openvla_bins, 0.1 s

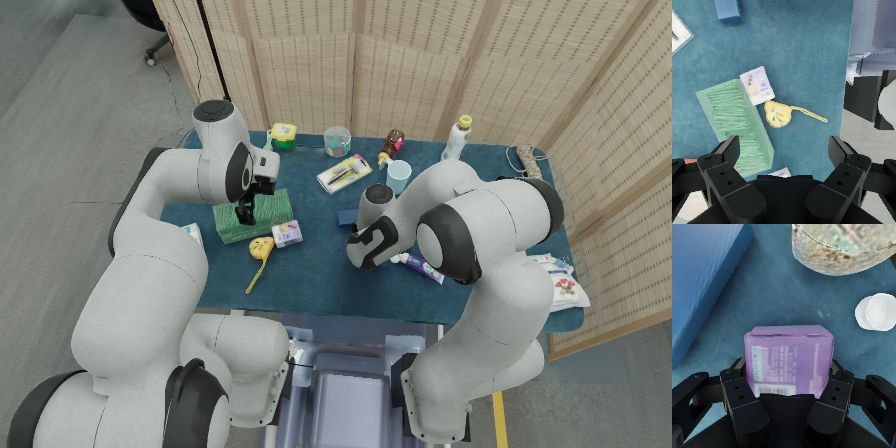R 102 78 1185, -1 47 88, 66 67 -34, 64. L -205 -44 913, 2 46 89, -6 88 -46, 85. Camera 1106, 1 -47 -88

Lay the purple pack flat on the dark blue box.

128 123 120 128 128 128 192 128 128 128 128 128 128 255
